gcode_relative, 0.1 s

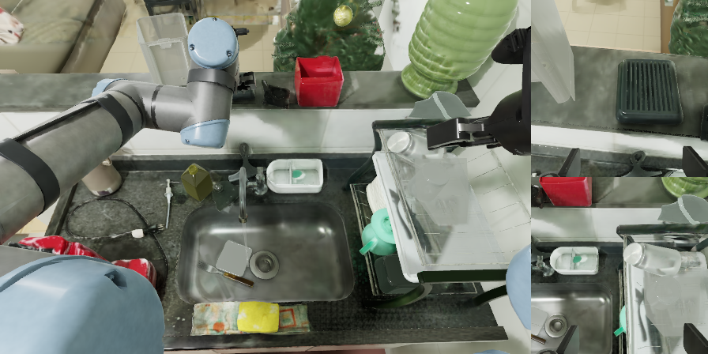R 373 -339 547, 49 -2 -87, -1 -100 2, 88. L 685 50 382, 59 5 -81, 11 -99 2, 87. Camera 83 -30 901, 55 -2 -84, -3 -100 1

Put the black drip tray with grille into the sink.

T2 G91 G1 X13.6 Y-3.1 Z-1.8 A-0.2 B2.8 C-0.6 S87.6
